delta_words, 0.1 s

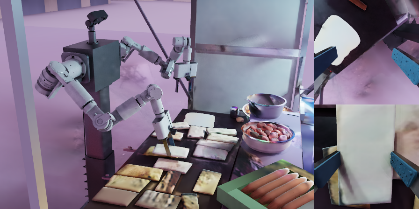R 68 796 1537, 29 95 -6, -28 2 -96, 78. L 174 689 2174, -7 100 2, -87 -5 -48, 94. Camera 847, 0 34 94, 100 0 0

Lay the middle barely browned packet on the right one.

R left 1 down 1 near 87 tipnear 1 cw 4 close 12 L tipaway 0
